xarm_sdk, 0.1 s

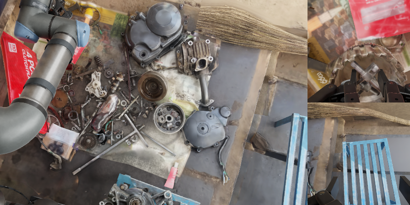R 370 -459 446, 50 1 -87, 2 -100 -1, 88. L 697 580 55, 1 7 -100, -89 45 2, 34. Camera 265 75 1532, 16 4 -99, 27 -96 0
right.set_servo_cartesian([370.4, -458.5, 446.1, -179.6, -29.7, 0.8])
right.set_gripper_position(850)
left.set_servo_cartesian([697.0, 580.5, 55.3, 178.9, 3.8, -117.1])
left.set_gripper_position(327)

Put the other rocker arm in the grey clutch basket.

left.set_servo_cartesian([696.9, 581.6, 50.1, 178.8, 3.7, -117.0])
left.set_gripper_position(0)
